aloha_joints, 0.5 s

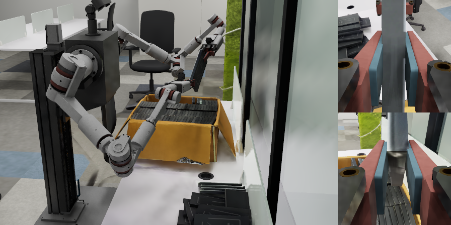R joints 153 -54 -140 -114 83 35 -9, 438 12 439, 34 94 -10, 94 -33 7, 13. L joints -144 -68 112 -91 -111 97 51, 485 157 513, -30 -88 -36, -94 35 -7, 13. Camera 519 -1712 919, -10 93 -34, 99 10 0
[-2.521, -1.189, 1.956, -1.583, -1.946, 1.693, 0.895, 0.17, 2.665, -0.943, -2.449, -1.986, 1.444, 0.607, -0.155, 0.16]

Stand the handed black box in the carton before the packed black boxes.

[-2.521, -1.188, 1.956, -1.587, -1.942, 1.689, 0.898, 0.08, 2.665, -0.943, -2.447, -1.985, 1.442, 0.608, -0.159, 0.44]
